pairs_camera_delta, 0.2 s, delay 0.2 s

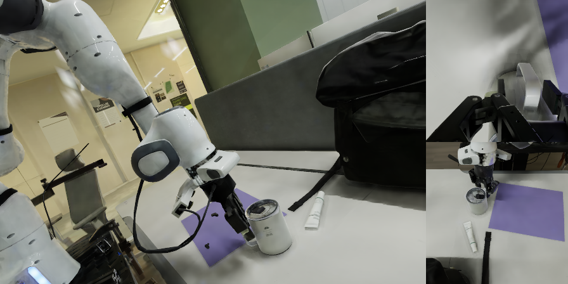R 86 215 587, 54 82 17, 2 -21 98, 49. Camera 403, -39 -90 -19

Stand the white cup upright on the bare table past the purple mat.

position x=-1 y=-2 z=+2 rotation rx=+0.4 ry=+0.4 rz=+0.2 grip=+1
